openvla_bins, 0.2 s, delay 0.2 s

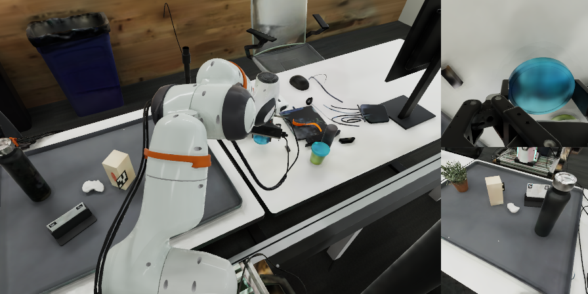R 176 -39 1202, 7 56 82, -95 -22 23, 71. Camera 892, 0 -68 -73

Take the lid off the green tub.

128 133 133 127 128 127 88
